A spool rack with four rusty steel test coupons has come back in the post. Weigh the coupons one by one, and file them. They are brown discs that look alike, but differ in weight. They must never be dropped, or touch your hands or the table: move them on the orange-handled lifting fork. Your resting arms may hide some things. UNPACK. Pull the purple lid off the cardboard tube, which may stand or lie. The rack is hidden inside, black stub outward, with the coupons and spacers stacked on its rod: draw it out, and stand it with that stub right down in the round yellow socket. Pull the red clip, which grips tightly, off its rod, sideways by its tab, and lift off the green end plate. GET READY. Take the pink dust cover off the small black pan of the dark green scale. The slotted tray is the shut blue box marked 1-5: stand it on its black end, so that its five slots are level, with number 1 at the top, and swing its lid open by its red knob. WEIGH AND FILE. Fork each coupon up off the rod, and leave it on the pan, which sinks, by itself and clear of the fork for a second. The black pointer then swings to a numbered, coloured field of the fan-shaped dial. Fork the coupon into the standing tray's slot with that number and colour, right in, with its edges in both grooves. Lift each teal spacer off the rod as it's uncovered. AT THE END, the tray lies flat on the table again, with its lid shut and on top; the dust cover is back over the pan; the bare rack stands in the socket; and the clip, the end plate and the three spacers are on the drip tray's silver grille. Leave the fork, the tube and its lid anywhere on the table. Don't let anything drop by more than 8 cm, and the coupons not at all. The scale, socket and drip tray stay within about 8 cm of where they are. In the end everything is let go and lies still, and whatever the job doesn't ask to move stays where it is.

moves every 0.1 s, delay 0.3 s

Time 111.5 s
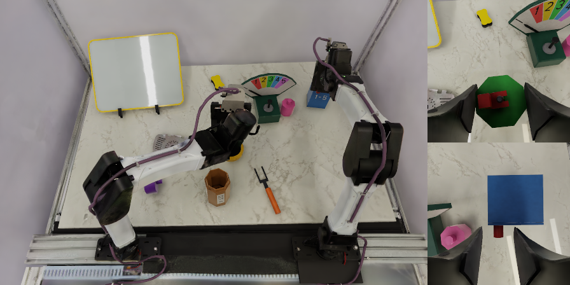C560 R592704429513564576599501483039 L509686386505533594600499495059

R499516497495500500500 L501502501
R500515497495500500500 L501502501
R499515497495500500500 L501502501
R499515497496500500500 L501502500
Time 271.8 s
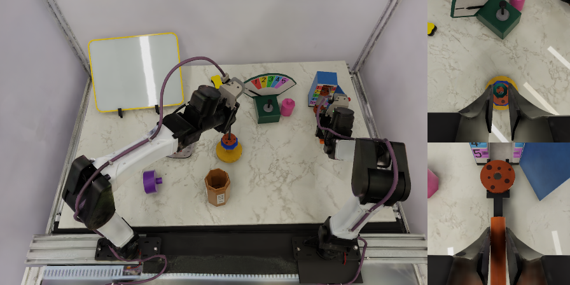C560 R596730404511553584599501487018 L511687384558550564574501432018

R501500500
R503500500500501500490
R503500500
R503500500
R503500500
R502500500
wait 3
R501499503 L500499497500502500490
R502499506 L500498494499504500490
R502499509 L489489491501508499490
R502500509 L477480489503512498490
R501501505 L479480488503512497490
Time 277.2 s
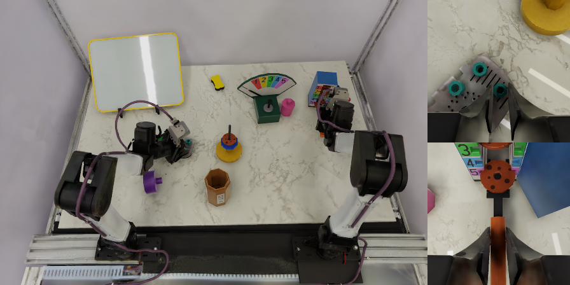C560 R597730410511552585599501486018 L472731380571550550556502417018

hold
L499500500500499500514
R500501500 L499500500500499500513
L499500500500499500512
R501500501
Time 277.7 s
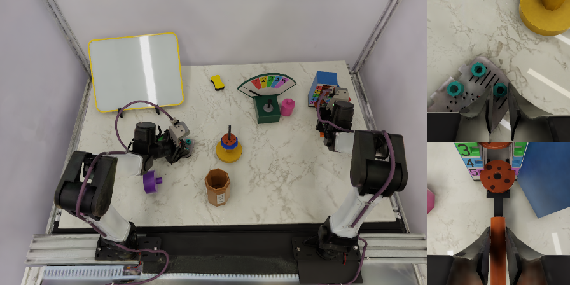C560 R597730410511552585599501486018 L472731380572549549556501417018

L499497502
R500500502 L499495502502499500500
L500490502
L500485502504500500500
R501500501 L499481498502500500500
R501500501 L499478493499500501500
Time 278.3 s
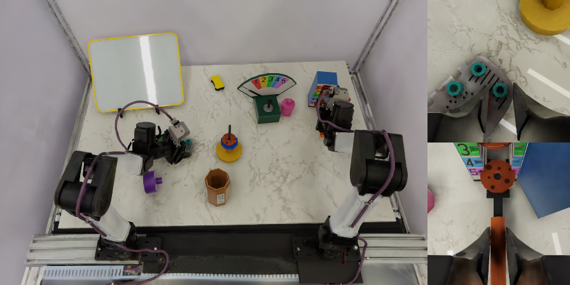C560 R597731411511552585599501486018 L472731380572549549556501417029

R501500502 L495474483498501501500
L491471475497502501500
L487473467496502501500
L484479460495502501500
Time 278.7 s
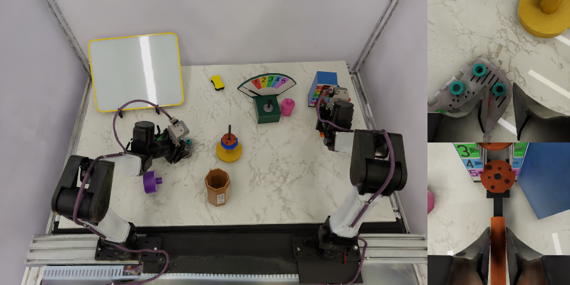C560 R598731411511552585599501486018 L472728379572549550556502417029

R500500500 L488491462494503502500
R501501503 L489497462493503502500
R501501506500500499490 L491498466493503502500
R501501507 L490496468495503502500
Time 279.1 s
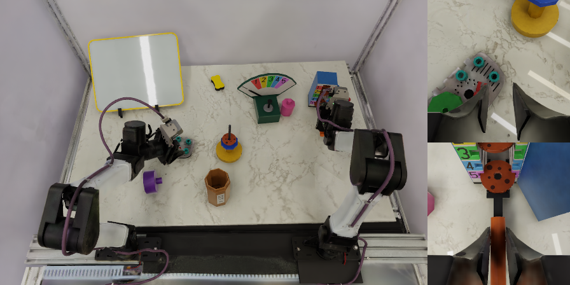C560 R598730411511552585599501486018 L468717373572548551557502418029

R501502505 L492495473496503501500
R501501506 L494495479498502501500
R502501507500500500490 L495496484499502501500
R501501507 L496495487500501501500
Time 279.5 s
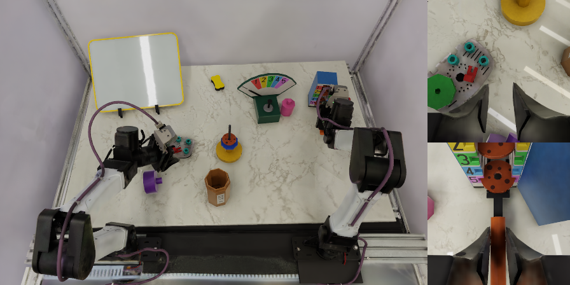C560 R598730414511551585599501486018 L464714364571550550557500418029

R501502506 L496494490501501501500
R500502503 L498496492
R501502504500500500490 L499499493
R501503505 L500501493
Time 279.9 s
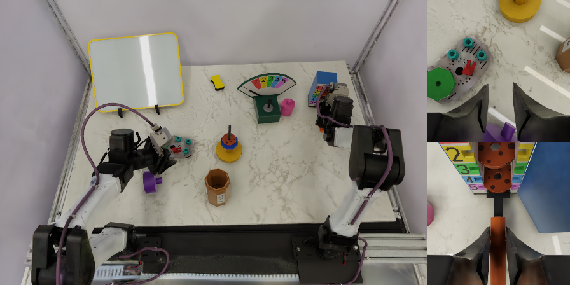C560 R598730416511550586599501486018 L463712362571549551557501418029

R501502506 L500500494
R501501505 L500500494
R500500502 L500500495
L500499496
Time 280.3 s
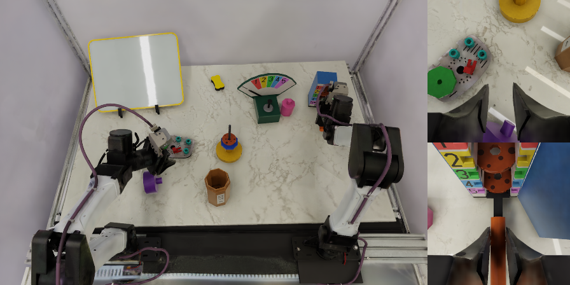C560 R599731418511550586599501486018 L462712362571549551558501418029

L500499497
hold
hold
hold
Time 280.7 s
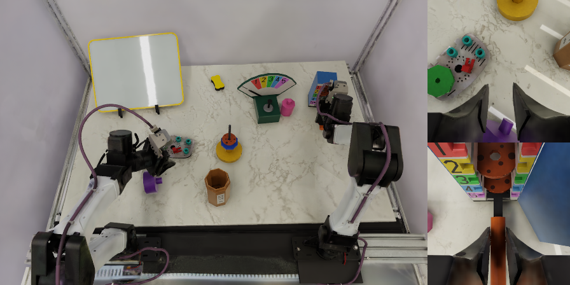C560 R599731419512550586599501486018 L462712360571550549556501417029

hold
L500498502
L500499502
L500499501
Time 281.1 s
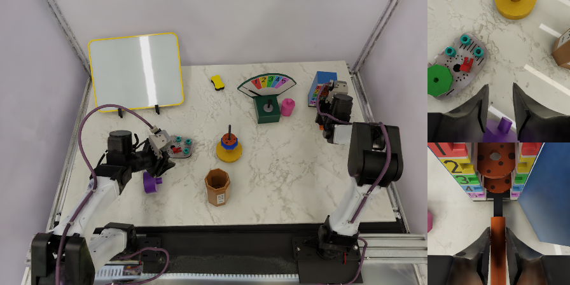C560 R599731419511550586599501486018 L462712360571550549556501417029

L500498501
L500499501
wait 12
R500505499
R500509498498500500490
R500508498
R500505498
R500502498
R500502498
R500502498
R500501497
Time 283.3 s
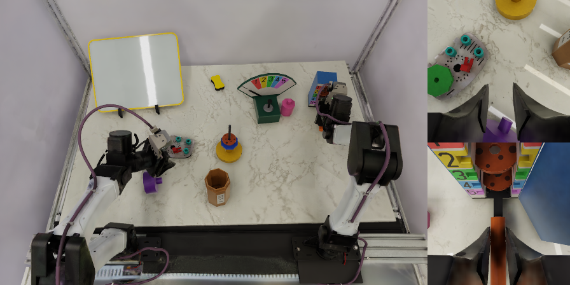C560 R599732418511551585599501486018 L462712360571550549556501417029

R500502497
R500501496
R500501496
R500501496
R500499498
R500498498
R500497498
R500497498
R500497498
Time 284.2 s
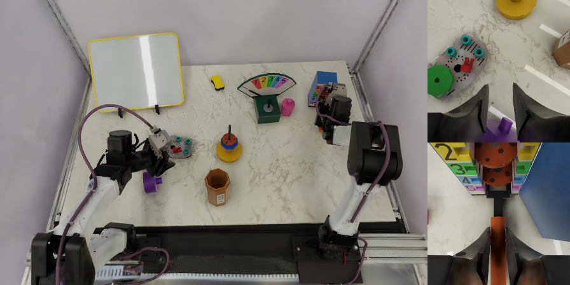C560 R598733417511552585599501486018 L462712360571550549556501417029

R500495499
R500495497
R499494494
R497494482499500500490
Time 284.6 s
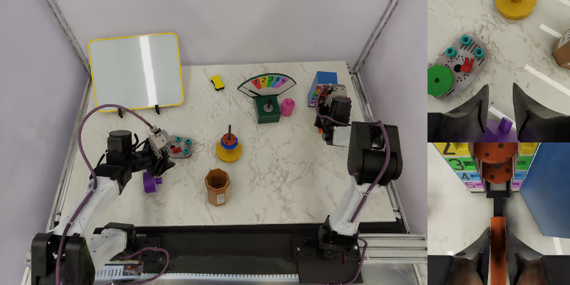C560 R598734417511553584599501486018 L462712360571550549556501417029

R496494472
R495493464498500500490
R495494462
R489495462498497500490
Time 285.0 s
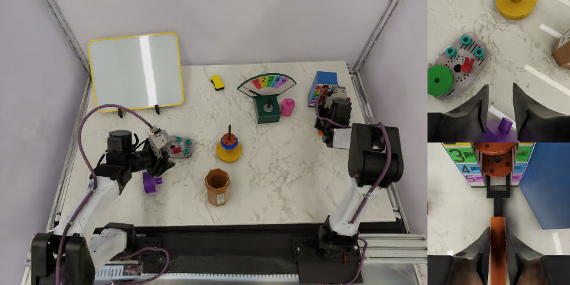C560 R598734412511553584599501486018 L462712360571550549556501417029

R484498460497494500490
R486500471498494500490
R479500474497491500490
R470500476497487500490
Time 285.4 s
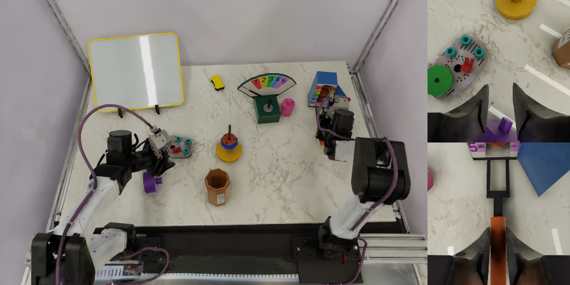C560 R596732399511554584599501486018 L462712360571550549556501417029

R460500471497484501490
R455498468497482501490
R455498467496481501490
R456500467496481500490
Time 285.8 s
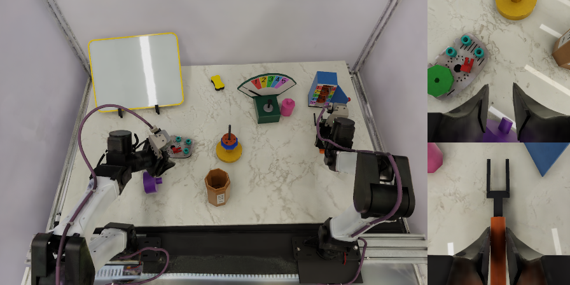C560 R592730393507554584600501491018 L462712360571550549556501417029

R456502465495482500490
R456504463494482500490
R458504464494482500490
R460503464494483499490
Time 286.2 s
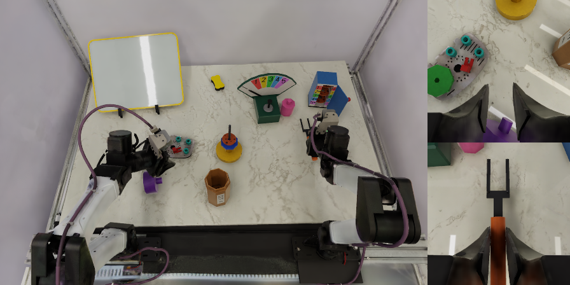C560 R580727384494552585600501506018 L462712360571550549556501417029

R460503463495483499490
R461505464494483499490
R462504464495484499490
R463504465495484498490
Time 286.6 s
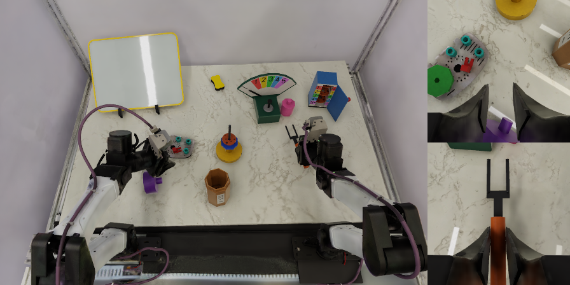C560 R568724376481551584598501522018 L462712360571550549556501417029

R464504466495485498490
R465503467495486498490
R466503468495487498490
R467502468496487498490
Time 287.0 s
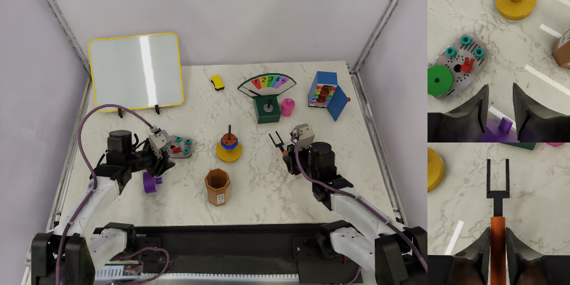C560 R554720366464549579591501541018 L462712360571550549556501417029

R467499475497488500490
R471496482499490501490
R474496489499492501490
R477494493500494501490
